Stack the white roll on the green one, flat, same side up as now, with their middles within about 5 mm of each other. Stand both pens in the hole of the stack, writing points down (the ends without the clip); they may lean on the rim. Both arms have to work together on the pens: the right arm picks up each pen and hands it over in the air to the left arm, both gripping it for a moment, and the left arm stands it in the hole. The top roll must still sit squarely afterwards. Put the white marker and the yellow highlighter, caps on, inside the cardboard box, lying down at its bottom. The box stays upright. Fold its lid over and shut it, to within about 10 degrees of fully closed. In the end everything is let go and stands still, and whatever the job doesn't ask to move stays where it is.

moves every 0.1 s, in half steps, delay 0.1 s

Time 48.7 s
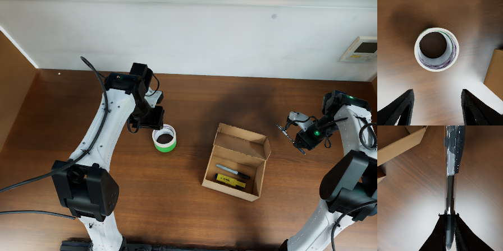C563 R599689323483599498578515560010 L472669332519598506597482481050

R443390494524492530500 L519474489507506478500
R432392497528494530500 L519470487508508475500
R422404497530494530500 L519470489508508473500
R409416490526494532500 L521470487508508473500
R427438489518496527500 L518478493507506480500
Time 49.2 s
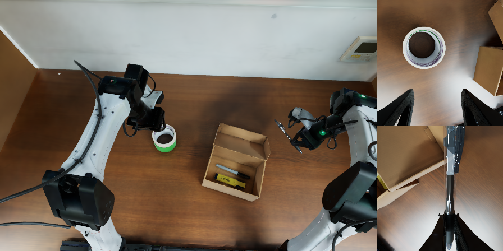C563 R590677320467594505574523563010 L474665329530595509594473478050

R417450492516494525500 L517478491507506480500
R407458488516494525500 L519476491507506478500
R393456487516494527500 L519472487506508476500
R417454494516498523500 L516476493507506480500
R419456493516500523500 L518476493507506480500
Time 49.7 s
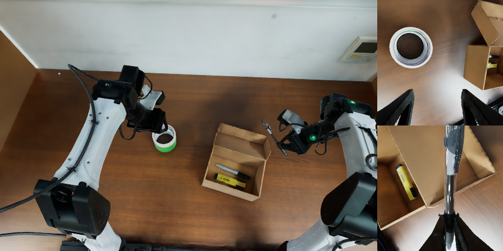C563 R575674316454588507568531566010 L477661327539592510590465475050

R413460492516500523500 L519476491507508478500
R397460485514498527500 L519472489508508475500
R417458490512498523500 L516476493507506480500
R419458489512500523500 L515474491507506480500
R413460488512500525500 L519474489507508478500
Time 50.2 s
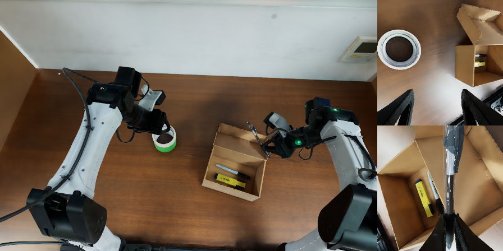C563 R561673314444583510564535568010 L480657325547587512586458471050

R396458481512498529500 L519472487508508475500
R421458485510498523500 L515474491509508479500
R421458483508500526500 L517474491507508480500
R415460484510500527500 L519474491507508478500
R398460477508498530500 L519472489508508475500
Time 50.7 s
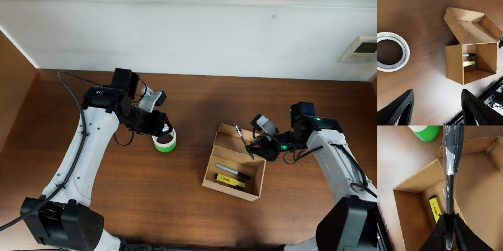C563 R547672313436576513560538571010 L483654322555582513581451467050

R420458479506498526500 L515474491509506477500
R422458477504500526500 L517472489509506477500
R416460480506500528500 L519472489507508478500
R402458473504496530500 L521470487506508476500
R426460473500498524500 L517476491507506480500
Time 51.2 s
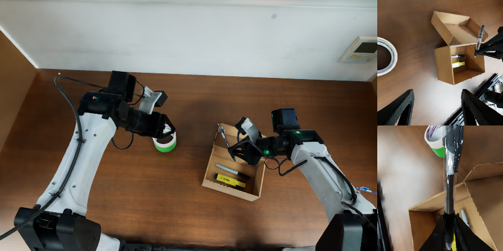C563 R532671311427567516554541574010 L486650320563576514575445464050

R428460473500498524500 L517474489507508478500
R420458473504498526500 L519470487506508476500
R408456468502496528500 L521468487508508473500
R409444464495498522500 L543474485510510469500
R420438467493498517500 L557482484510510469500
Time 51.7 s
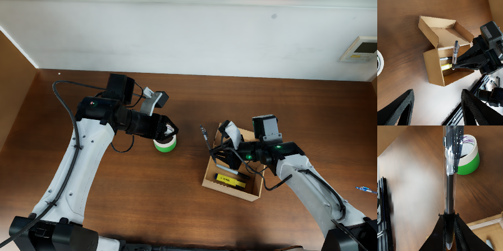C563 R516669308420557517547544576010 L489647319571568516568439458050

R442440476497500512500 L553490482502508474500
R469452488501502508500 L553502482495506480500
R488460495502502506500 L547508491493504486500
R492464497506500506500 L544514493493504488500
R492464497508500505500 L530510494493502490500
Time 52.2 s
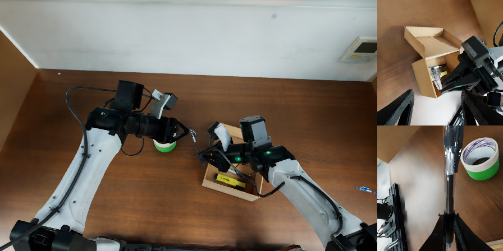C563 R509666305417554515546550573010 L497647318578560517560436453050

R492464497508498505500 L526512494493502492500
R492464495508498503500 L526510496494502494500
R492470497508498503500 L526512496496502494500
R494478498506498504500 L524516498494502496500
R496486502 L520518499494502496500
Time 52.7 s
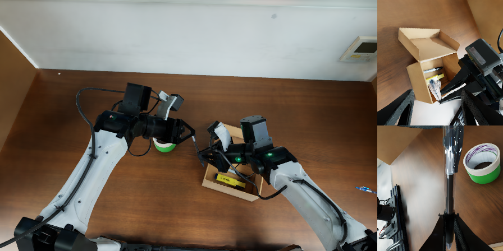C563 R508663304417553516545549575010 L502649318579559517559434453050

R498492502 L520518503
R498492502 L520522503
R498492502 L516524501494500498495
R498492502 L510522501492500501495
R498492502 L506520502492500501493
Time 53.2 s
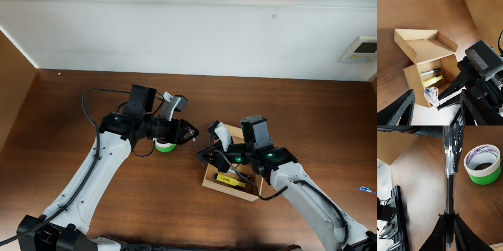C563 R508662304416552516545549575010 L504649318580558517558434453047

R498494502 L506516502494500500493
R498494502 L508516501494502498493
L508516501494502498493
L506514502494502498493
L506508500498502498493
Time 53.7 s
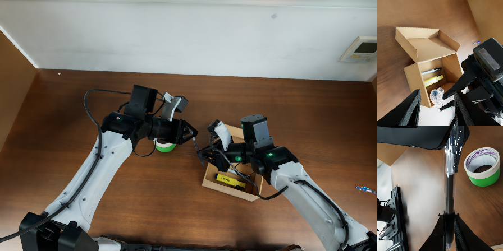C563 R508661305416552517545548575010 L504651318579559516559433454034

L504502498500502498493
L504500498500502498493
L502498498500502498493
L502498498500500498493
L502498498500500498493
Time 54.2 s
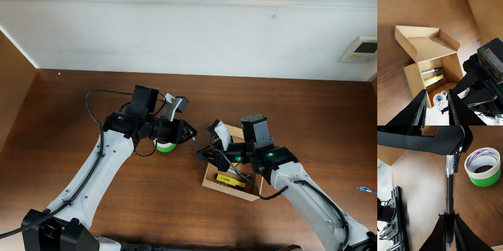C563 R508661305416552517545548575010 L505652319580559515558433454021

L500500498500500500493
L498500498500500500493
L496500500500500502494
L496502502500498502495
L496502502500498502495
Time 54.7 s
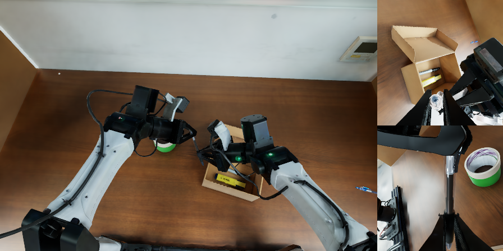C563 R507661305416552517545549575010 L505651318581557514557432454012

L496502502500498502495
L496502502500498502507
L496502500
hold
hold
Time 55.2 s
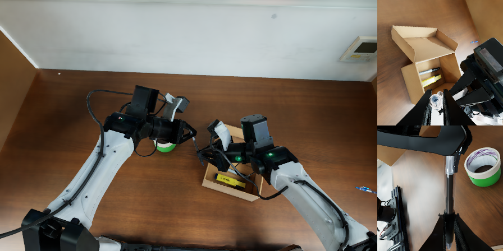C563 R507661305416552517545549575010 L505651318581557514557432454012

R500502500500500498525
R500502500500500500525
R500502498500500498512
R500504498 L502492498
R500504498 L502492498
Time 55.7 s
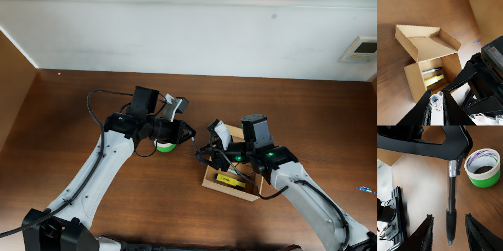C563 R507661305416551517544548575034 L505653318579559515559433455012

R502504498 L502492498
R520494495 L502492500
R538484493 L504492498
R562472494502506500500 L500494502502502500500
R578464499504512502500 L497494508504500502500
R572468497504512504500 L495494512
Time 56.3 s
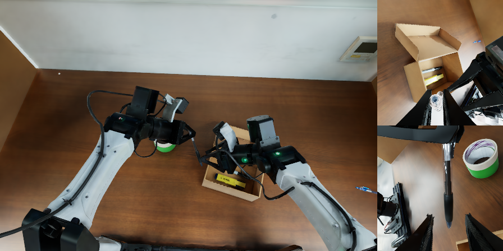C563 R514660302418554516547551572034 L505653318579559515559432456012

R572486497500520502500 L495494516506500506500
R578504495494528500500 L491494521509500507500
R565518490490526499500 L492492525511500507500
R569534485482530499500 L490496531513500507500
R577542485478536497500 L486502535513498509500
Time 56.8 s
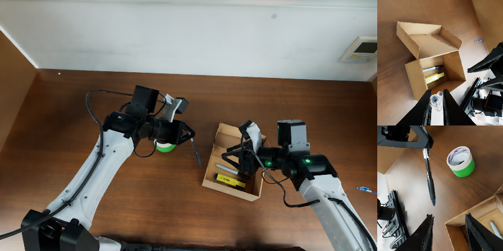C563 R528656303421554529557549566034 L504652318578561515560434456012

R569542487478532497500 L486504533511498509500
R571540487478534497500 L482504537511498511500
R579544485478538497500 L479504544513498513500
R571542485480534497500 L479502544513498513500
R573540485480536495500 L477504544513496515500
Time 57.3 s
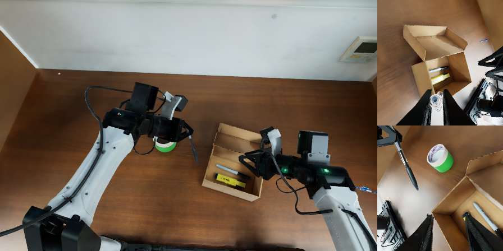C563 R542659302429558540570554547034 L502653320575564517563438454012

R579544485476538496500 L477504544513496515500
R569544483478534497500 L479504542513496513500
R571544483480534497500 L477506542513496513500
R577544481478538497500 L475508544513496515500
R569540481480534497500 L477506542511498515500
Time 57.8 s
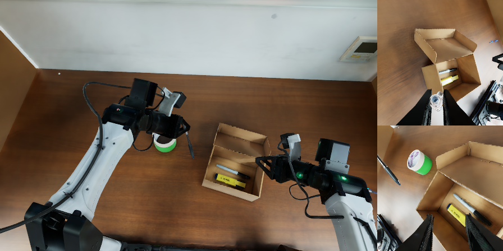C563 R556663301440563549579555527034 L500654324570568521568444453012

R571542481478534497500 L477506542511498515500
R577546479478538499500 L475506544513498515500
R567544481480534499500 L477504542513496513500
R569546479478536499500 L475506542513496515500
R575548477476538500500 L473506544511496515500
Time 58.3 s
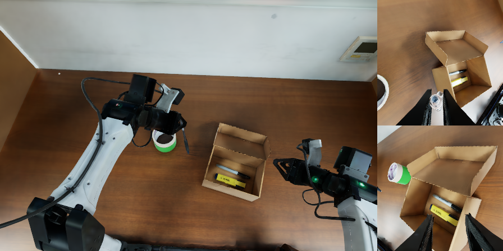C563 R570666300453568556584554505034 L497655328565572524572450452012

R567546477476534502500 L475506542511496515500
R569548477474536502500 L473506544511496515500
R577550479474540502500 L473506544511498517500
R569544481478536501500 L475506542511498515500
R573542481478538501500 L475508542511498515500
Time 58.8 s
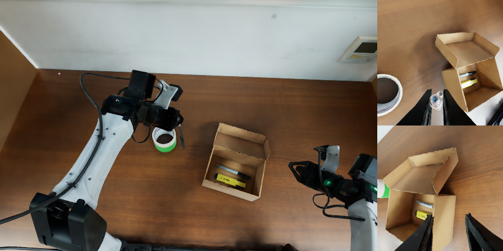C563 R584670298467574558583552481034 L494655332560575527576457451012

R581540483478540501500 L473508542513496515500
R573536485480536501500 L475506542511496515500
R579532489482538497500 L473506544511496515500
R590528490482540495500 L471506546513496517500
R582526491484536497500 L473506540511496515500
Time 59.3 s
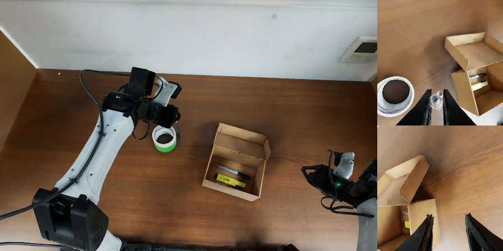C563 R597675295479580556577549459034 L492656336554578531579464451012

R583530486482538497500 L471506542511496515500
R589530486482542497500 L471506546511496517500
R579526487484538497500 L473506542511498515500
R583528484484540497500 L471508542511498515500
R589530482482544497500 L469508542511496517500
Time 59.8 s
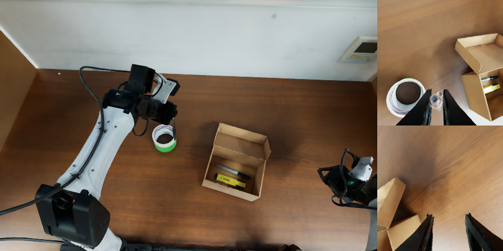C563 R611679294492585552568543440034 L489657340549580535582472450012

R581528483484540497500 L473508542511496515500
R583530480482542497500 L471508544511496515500
R591530478482544497500 L469506546511496517500
R581528481484540497500 L473504544511496515500
R583530476482542497500 L473510540511496515500
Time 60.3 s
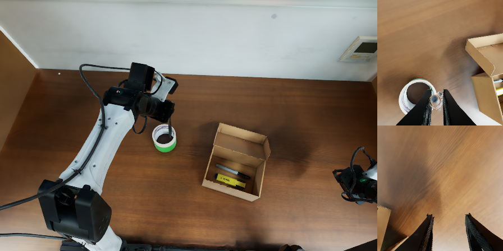C563 R625682293505589545554536424034 L486659343543582538584479451012

R589532476480544497500 L472518538511498513500
R581528479484540497500 L474520536511498513500
R584532474482542497500 L474530530507498514500
R590532474482546497500 L474542526505496514500
R580530475484542497500 L475546520501496512500
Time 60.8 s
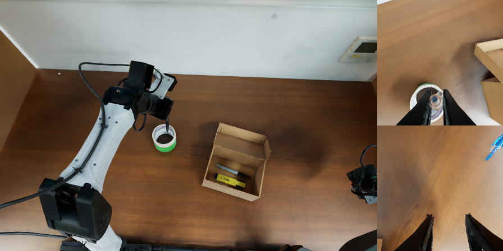C563 R639685292514592535537528411034 L484659347539581543586485450012

R582532470482544497500 L473550518501496514500
R590532470480546495500 L471550520503498514500
R580530471482542495500 L471546518501498514500
R578536465480544497500 L473566510499498512500
R582536462480546497500 L476586506501498510500
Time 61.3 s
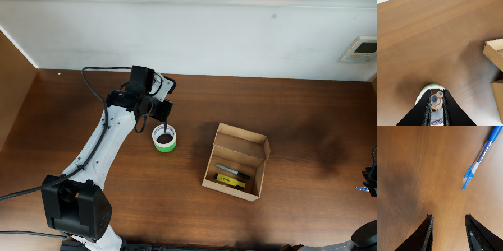C563 R654688291524594524517520404034 L482664348535582545587490451012

R574532465482542497500 L476586498497498508500
R572536461480544499500 L476580494497498508500
R572534461480542499500 L478568499500498506500
R574536463482542497500 L480566497500498506500
R552532462486532497500 L480548499498498506500
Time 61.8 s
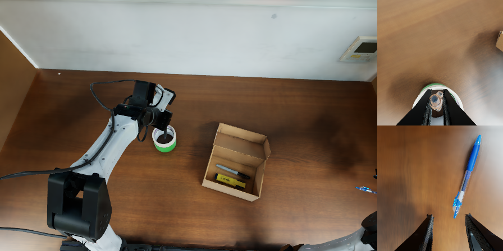C563 R668691290529595511497512401034 L481678347534582545587490451012

R542530465486530499500 L482534503500498506500
R538528465486528499500 L483528509500498506500
R542528469486526499500 L482528507500498506500
R536530466486524501500 L482528507500498506500
R532530466488522501500 L482530507498498506500
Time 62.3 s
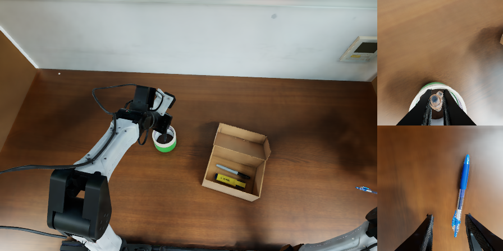C563 R675692289531595503485508402034 L481681346534582545587490451012

R530530468488520499500 L482530507498498506500
R528530468488520501500 L483528509500498506500
R526530468488520501500 L482532507498498506500
R524530468488518501500 L482532507499498508500
R518528469488516501500 L482530507499498508500
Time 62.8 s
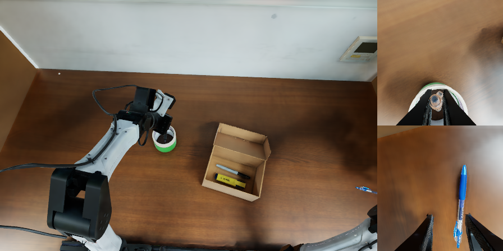C563 R679693288532595499478506403034 L481682346535582545587490451012

R514526469490512501500 L482528507498498506500
R510526469490510501500 L484528507498500506500
R508526471490510503500 L484528507498500506500
R508526469490510503500 L486524505498500506500
R510526471492510503500 L490512503
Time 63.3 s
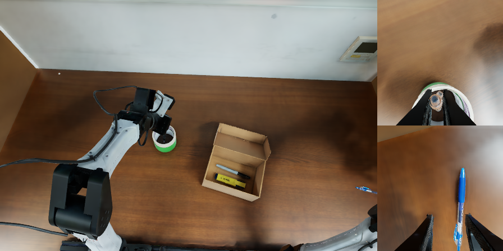C563 R680694288533595497476505403034 L479685346533583545587492452012

R506524476492508503500 L496502502
R503514484494506500500
R500506494
hold
R496502500
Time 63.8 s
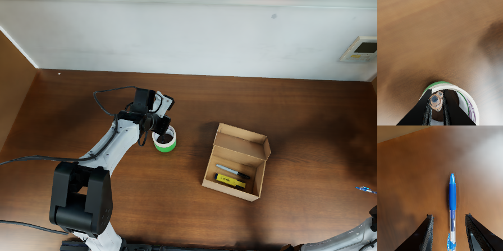C563 R682696284532594492472502404034 L478686347532583545587493451012

R496502500
R496502502
R496502502
R496502502
R496502500
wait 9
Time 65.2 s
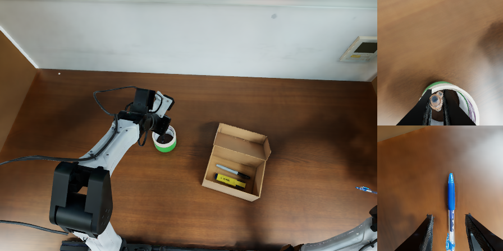C563 R681697284532595492472501404034 L478686347532583545587493451012

hold
R502514496502498502500
R503532490
R507550489
R511562487504498504500
R509558489
R504550494
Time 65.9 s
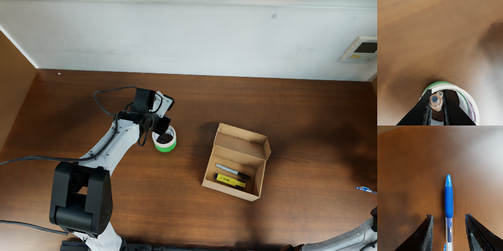C563 R682703282531595492471502404034 L478686347532583545587493451012

R506538500
R508532503
R506526502502498500495 L500500500500500500516
R504520498500498502495 L500500500500500500516
R504514498500498502493 L500500500500500500510
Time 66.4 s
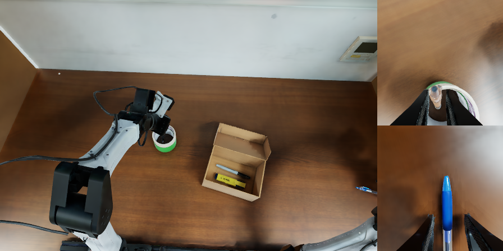C563 R682709282530595493472502404031 L478686347532583545587493451022

R506512500500498502493
R506512500502500502493
R506510500502500500493
R506506500502500500493
R504506498500500500493
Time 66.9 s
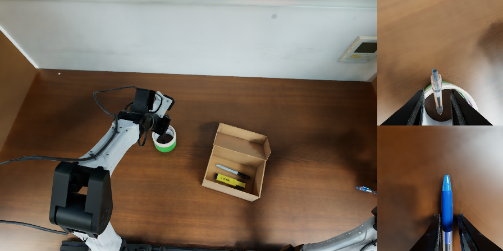C563 R682709282530595493472502404018 L478686347532583545587493451028

R504506498500500500493
R504506496498500500495
R502506494498500500495
R502506496498500500495
R502506496498502500495
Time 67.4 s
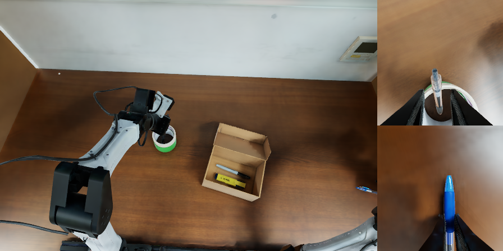C563 R682709282530595494473503404010 L478686347532583545587493451028

R502506494498502500507
R502506496
R494480496498500502500 L493484492
R486452499 L489470485
R462440509502492504500 L486454475
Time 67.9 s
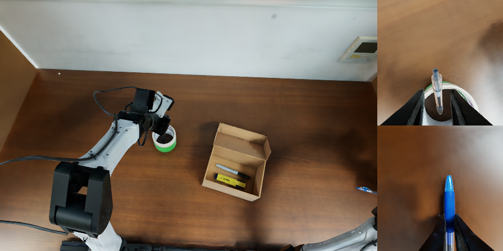C563 R682709282529596493473502404010 L478686346531584544587493452028

R445430524508482501500 L486434471506504500500
R428418535512476501500 L488420469510506499500
R444420536514480499500 L493438478508506499500
R439422546516476499500 L506452476510514503522
R425432545516472501500 L514462471513522507522
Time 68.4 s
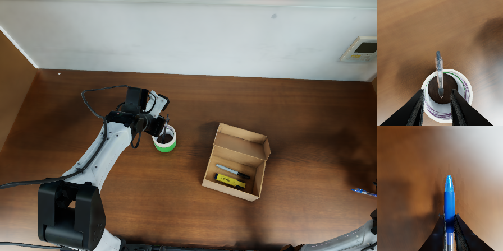C563 R673705281523597495479500402010 L475678342531584545587494451033

R407432544516468505500 L520458463515528511511
R429436543514474501500 L520460471515524509500
R431434543516474501500 L524464470515526509500
R421438541516472503500 L528472468515528511500
R405436542516468505500 L532470466517532513500
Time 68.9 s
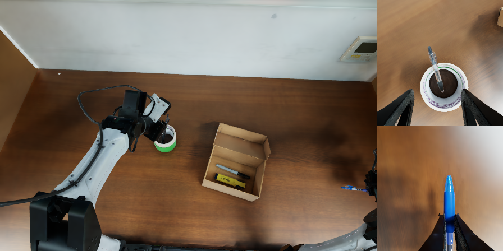C563 R660701285518598503493504400010 L475674338532583547581502442050

R427438541516474503500 L526470476517526511500
R426438539518474503500 L525468478519526511500
R418442536518472505500 L524470476519526513500
R400442539517468507500 L528468472521530515500
R422444537516474503500 L525468478519524511500
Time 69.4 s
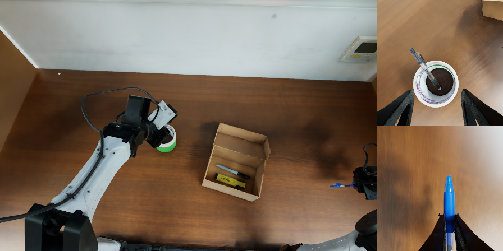C563 R646696289510599509508509401010 L479672333534581547571511430050

R422444537518474503500 L523470478519524513500
R414446532516472505500 L524470476519526513500
R398444535519468509500 L528468472521530515500
R420448533516474505500 L523470478519524511500
R420448531518476505500 L521470479519524513500
